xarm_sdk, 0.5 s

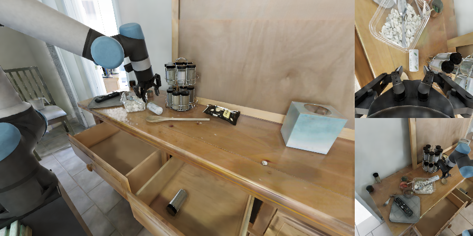R 514 11 99, 28 15 -95, 96 -8 27, 61. Camera 132 -546 337, 62 62 -48, 70 -72 -2
arm.set_servo_cartesian([513.7, 10.9, 98.5, 163.9, -9.6, 88.0])
arm.set_gripper_position(613)

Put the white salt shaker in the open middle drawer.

arm.set_servo_cartesian([528.5, 20.1, 57.1, 163.7, -9.6, 88.0])
